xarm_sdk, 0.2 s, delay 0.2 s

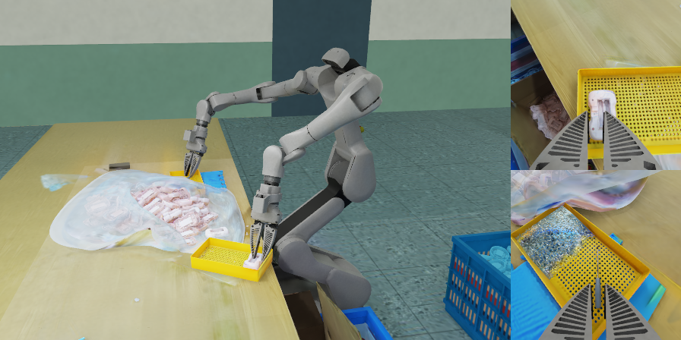R 549 -420 43, 37 30 -88, 64 -77 0, 20. L 492 419 42, 27 26 -93, 73 -68 2, 24. Camera 964 1688 839, -32 -88 -34, -94 34 0
right.set_servo_cartesian([548.7, -420.3, 43.5, 180.0, -28.3, 39.6])
right.set_gripper_position(144)
left.set_servo_cartesian([492.0, 419.0, 41.7, 178.6, -21.9, 47.6])
left.set_gripper_position(172)

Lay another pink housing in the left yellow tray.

right.set_servo_cartesian([545.6, -422.3, 75.8, 180.0, -28.3, 39.6])
right.set_gripper_position(157)
left.set_servo_cartesian([490.1, 414.7, 77.6, 178.7, -21.8, 47.6])
left.set_gripper_position(180)
